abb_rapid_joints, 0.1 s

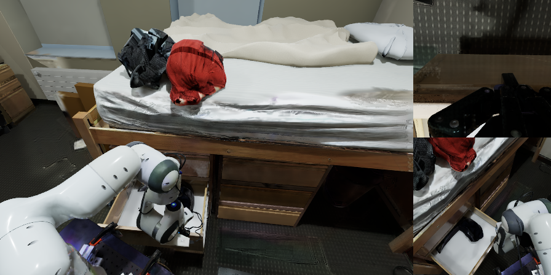R joints -12 79 0 -115 -8 195 -28, 385 -69 -739, -2 1 -100, -39 92 2, 1. Camera 21 -434 403, 68 36 -64, 47 -88 0
MoveAbsJ [-11.7,79.3,-0.5,-115.2,-8.4,195.1,-28.2], vmax, fine, tool0;
g_MoveTo 1.1;

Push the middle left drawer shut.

MoveAbsJ [-9.5,79.4,0.0,-112.5,-6.3,194.5,-26.4], vmax, fine, tool0;
